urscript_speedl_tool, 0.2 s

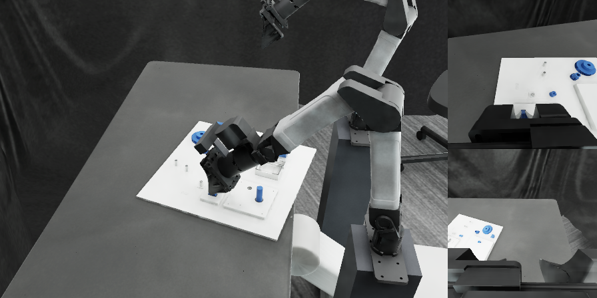R 130 600 1353, -74 67 5, 10 4 99, 74. L -27 799 874, -67 67 31, 40 -3 92, 7. Camera 829, 0 61 80, 100 0 0

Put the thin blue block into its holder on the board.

speedl(in_tool([0.000, 0.000, 0.000, 0.00, 0.00, 0.00]), a=5) # right
rq_move(0) # right
speedl(in_tool([0.028, 0.002, 0.005, -0.06, 0.04, -0.04]), a=5) # left
rq_move(185) # left
